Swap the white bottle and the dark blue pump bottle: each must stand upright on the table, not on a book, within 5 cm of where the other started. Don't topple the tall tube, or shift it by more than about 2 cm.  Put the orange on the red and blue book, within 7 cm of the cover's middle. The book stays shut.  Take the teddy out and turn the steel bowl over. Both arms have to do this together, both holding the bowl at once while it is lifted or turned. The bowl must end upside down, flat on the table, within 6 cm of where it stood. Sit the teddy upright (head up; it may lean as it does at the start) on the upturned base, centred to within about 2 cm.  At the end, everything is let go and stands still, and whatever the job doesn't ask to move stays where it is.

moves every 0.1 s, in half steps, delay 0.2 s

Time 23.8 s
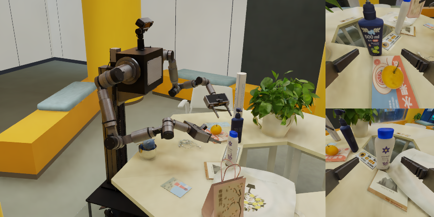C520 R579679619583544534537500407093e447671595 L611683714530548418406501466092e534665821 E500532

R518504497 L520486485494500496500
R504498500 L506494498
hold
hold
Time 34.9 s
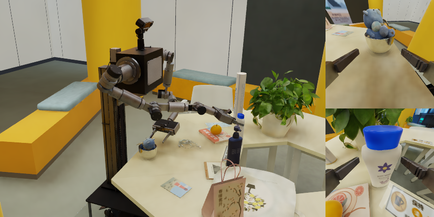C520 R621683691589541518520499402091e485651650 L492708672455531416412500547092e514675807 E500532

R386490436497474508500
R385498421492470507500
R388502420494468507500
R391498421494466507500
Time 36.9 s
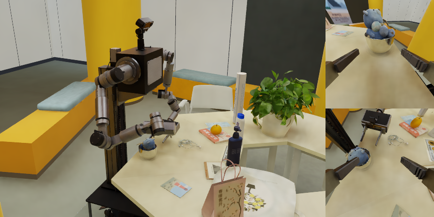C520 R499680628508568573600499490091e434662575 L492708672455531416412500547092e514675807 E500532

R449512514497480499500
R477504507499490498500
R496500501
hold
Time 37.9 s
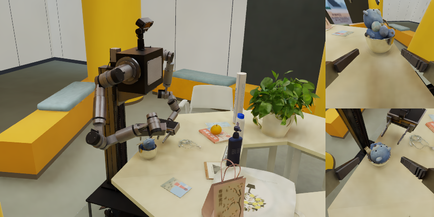C520 R483687633492571570599500511091e428663576 L492708672455531416412500547092e514675807 E500532

R494542539
R496534534
R496526527
R496520523
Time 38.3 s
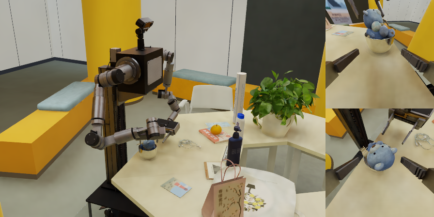C520 R482696642492571570599500511091e425665581 L492708672455531416412500547092e514675807 E500532

R498510512500500500460
R501502502500500500460
R500500500500500500460
R500500500500500500469
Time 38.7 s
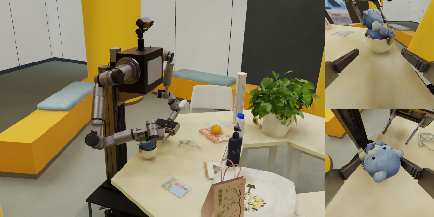C520 R481699645492571570599500511067e423666583 L492708672455531416412500547092e514675807 E500532

R500500500500500500481
R500498500500500500481
R501498502500500500481
R502478499
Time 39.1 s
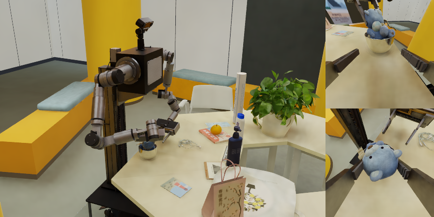C520 R481699645492571570599500511056e424666582 L492708672455531416412500547092e514675807 E500532

R502458499
R504438499
R504424499
R504438499
R504458499
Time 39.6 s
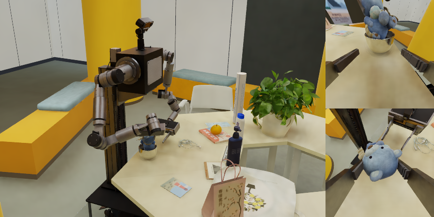C520 R482687644492571570599500511056e429666581 L492708672455531416412500547092e514675807 E500532

R502480499
R503494501
hold
hold
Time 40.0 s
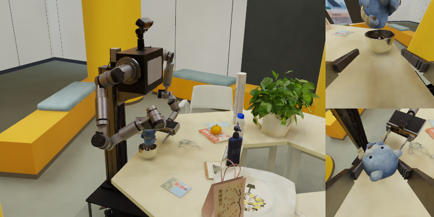C520 R483681644492571570599500511056e434666580 L492708672455531416412500547092e514675807 E500532

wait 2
R516502487
R535502475
R559504459
R578506447
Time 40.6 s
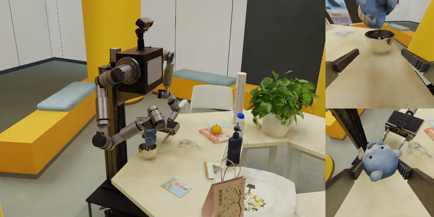C520 R485681643493571570599500511056e436665580 L492708672455531416412500547092e514675807 E500532

R588508441
R590508440
R577526450
R562544460
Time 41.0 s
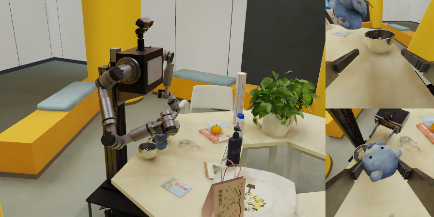C520 R505683629493571570599500511056e449662576 L492708672455531416412500547092e515675807 E500532

R540562475
R523572488
R513558495
R507542497
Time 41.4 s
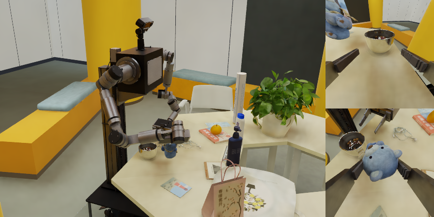C520 R513694624492571570599500512056e455660576 L492708672455531416412500547092e514675807 E500532

R504528499
R500520500
R500510500
hold
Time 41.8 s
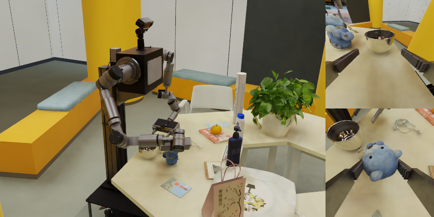C520 R515703623492571570599500511056e454661577 L492708672455531416412500547092e514675807 E500532

hold
hold
R500500500500500500536
R501500502500500500536
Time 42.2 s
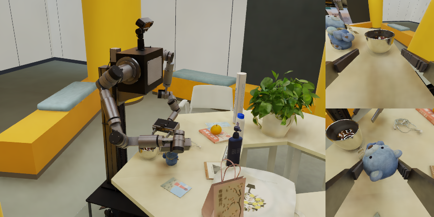C520 R515703623492571570599500511056e454661577 L492708672455531416412500547092e514675807 E500532

R501500502500500500527
R500500500500500500514
hold
hold
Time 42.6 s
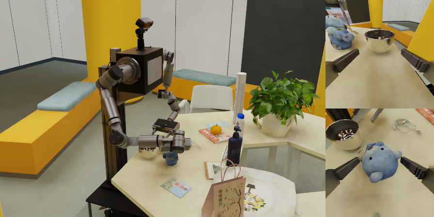C520 R515703623492571570599500511091e454661577 L492708672455531416412500547092e514675807 E500532

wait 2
R501482482
R503462464
R494442442504506499500
R483430429508512499500
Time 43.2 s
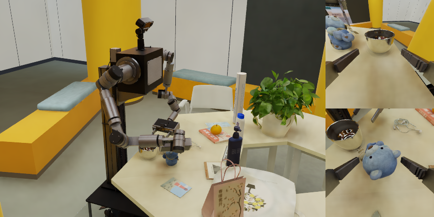C520 R515700620492571570599500512091e452660575 L492708672455531416412500547092e514675807 E500532

R437470461518528497500
R397510496530542494500
R380530513533544497500
R381536519532544500500
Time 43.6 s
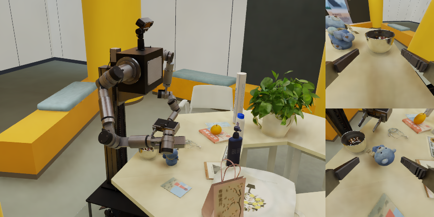C520 R503693612508560580600497492091e435659574 L492708672455531416412500547092e514675807 E500532

R390538533530538499500
R397540550525530499500
R414538558520526496500
R422538568519520494500
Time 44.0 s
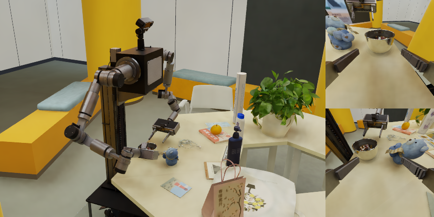C520 R480700618534541584593499463091e397657587 L492708672455531416412500547092e515675806 E500532

R446526552514514497500
R464518538510510498500
R485508517504506498500
R497500503
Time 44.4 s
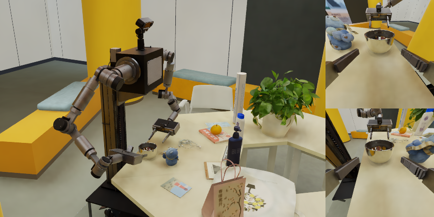C520 R469705629545532584588500453092e383654600 L492708672455531417412500548092e515675806 E500532

hold
hold
hold
R513516512509500496500 L495508487494500502500
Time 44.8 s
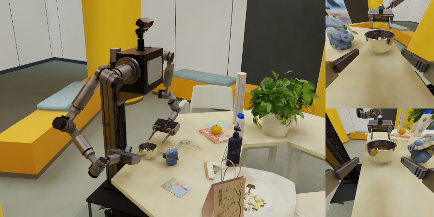C520 R467706630546531583587499452092e383655603 L492708672455531417412500548092e515676805 E500532

R526532522516500491500 L489518472490500506500
R527526528512498493500 L488520466490500508500e468508459
R527518528507500495500 L486516467490500506500e453508454
R521510530 L486506467493500505500
R518504534 L487506473
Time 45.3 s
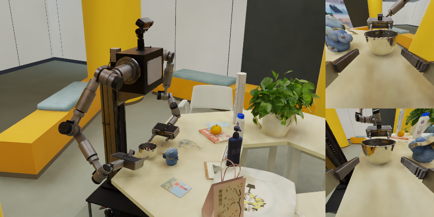C520 R473711635548522585587499451092e388660606 L489712665454523414412501548092e512677799 E500532

R517504530 L487502473
R516504528 L485502474e466500469
R509502516 L488502475e462500470
L486500477
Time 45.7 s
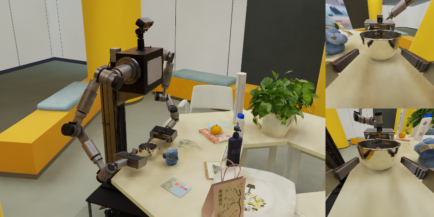C520 R476713642548521585587499451092e390662609 L486713659453522415412500548092e508677793 E500532

R500498500500500500494 L493498488498500501494
R500498500500500500494 L498500496498500501494
R500500500501500502488 L500500500500500500488
R500500500500500500488 L500498500500500500488
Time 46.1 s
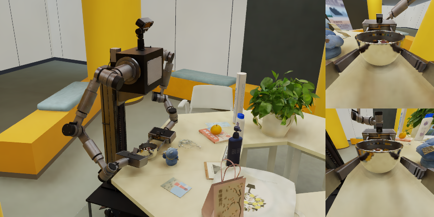C520 R477713642548521585587499451087e390662610 L485713656453521414412500548088e504677789 E500532

R500500500500500500488 L500500500500500500488
R500500500500500500488 L500500500500500500488
R500498500500500500494 L500500500500500500494
R500500500500500500494 L500500500500500500494
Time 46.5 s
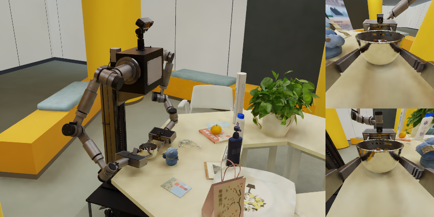C520 R477713642548521585587499451084e390662610 L485713657453521414412500548086e504677789 E500532

R500500500500500500494 L500500500500500500494
R500500500500500500504 L500500500500500500504
hold
hold
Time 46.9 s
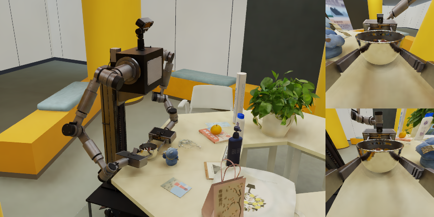C520 R477713642548521585587499451084e390662610 L485713657453521414412500548086e504677789 E500532

R500492500 L500494500
R500488500 L500488500
R500478500503500501500 L501480502501500502500
R500470500503500503500 L501470502502500504500
R499464498509500511500 L500464500506500515500e479498496
R499458498516500519500 L500460500508500525500e477498490
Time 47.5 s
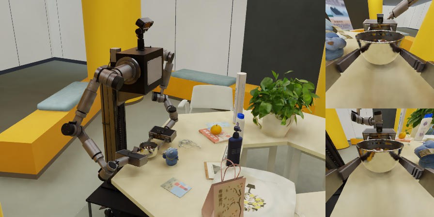C520 R477710642548521585587500451083e389661609 L485710657453522414412499548086e504677790 E500532

R502458499524500527500 L501458497510498535500
R504458498529502534500 L502458499513498542500
R504462498534504542500 L502462499517496552500
R504466498539504547500 L501466497520496559500
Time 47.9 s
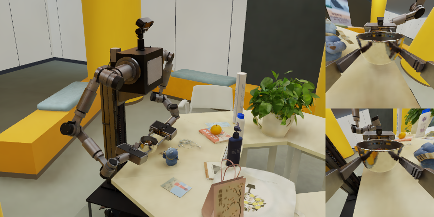C520 R477700642545516588584528453082e389661608 L485700657449516415416471545085e501677788 E500532

R502476499543506552500 L501476497524494564500
R502484499545510557500 L501482497526492569500
R504492500547512563500 L501492497528488573500
R503500501549514567504 L501500497531486576500e448492495
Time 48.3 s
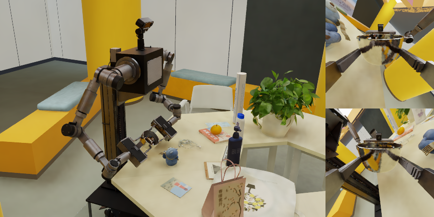C520 R478695641546505589560572465082e390661607 L486695656449505414439428532085e498676787 E500532

R500504500548516569500 L499504498536484578500e439490499
R501504502546516572500 L497502499538484577500
R501502502544516575500 L497504499540484577500
R499502503542518578500 L497502499542482578500
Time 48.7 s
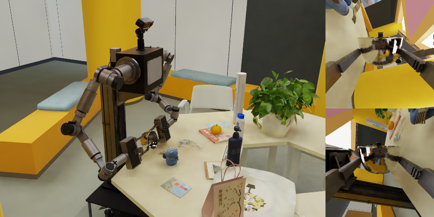C520 R479695641555500583509599494081e387659611 L486695656459501409491400503084e487675787 E500532

R497504503538518577500 L496504500545482573500
R497504503535514576500 L496504500548486569500
R495508504532512573500 L494508502547488563500e427466465
R495512504529512572500 L494512502546488559500e429462449
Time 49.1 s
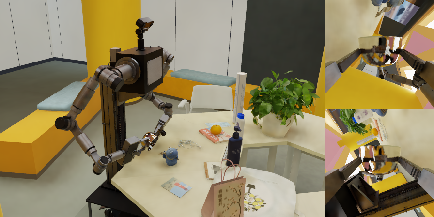C520 R479697641563513577452584526081e379653613 L486696656468513406548417472084e475671787 E500532

R494518502526510569500 L494520502545492557500
R494522502522506564500 L496524502542494554500
R496528502519504557500 L496526502537496548500
R497532499519502551500 L496530502534498542500
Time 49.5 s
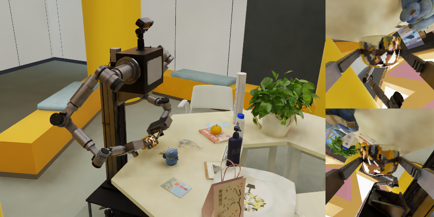C520 R478700641559528576422546543080e375649609 L485699656467528410578454457084e465666778 E500532

R497534499515500542500 L498534501529498534500
R500534500509500533500 L500534500521500526500e533514486
R502532499506500521500 L498532501514500518500e539522506
R502532499505500511500 L502532499508500510504
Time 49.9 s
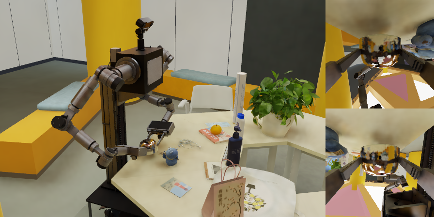C520 R477708642547539579413506548080e379651601 L485708657458538418588494452084e467664769 E500532

R500528500502500506504 L500530500504502505500
R500522500 L500524500
R502516499 L500516500e518512517
R502510499 L498510501e516514519
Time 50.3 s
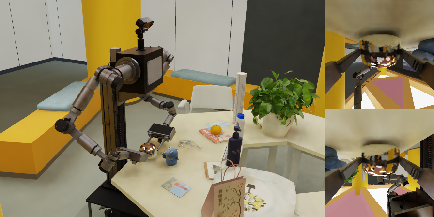C520 R477714642544540580412501548080e382654600 L485713657456540419588500452083e472667769 E500532

L500504500
hold
hold
hold
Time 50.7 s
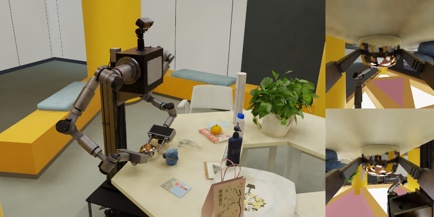C520 R477715641544539581412501548079e383655601 L485715656456539419588500452083e474668771 E500532

R500500500500500500514 L498500501500500500514
R500500500500500500513 L498500501500500500510
R500500500500500500507 L498500501500500500505
hold
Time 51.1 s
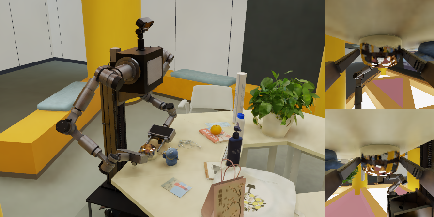C520 R477715642544539581412501548091e383654600 L484715656455539419587500452092e474668771 E500532

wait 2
R488486481 L508492514
R478474462 L517482530
R473466444495496493500 L524474544
R471458434492492486500 L529468555
